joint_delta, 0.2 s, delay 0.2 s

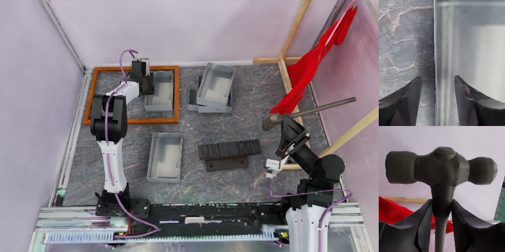R joints -12 18 20 9 -53 -96, 233 -235 324, 74 66 11, -25 13 96, 26. L joints -3 127 89 -12 -5 -6, 542 284 37, 65 4 -76, 7 -100 1, 43. Camera -165 30 998, 48 4 -88, 5 -100 -2

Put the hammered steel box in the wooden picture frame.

R505501502513497498474 L499501496481502507511
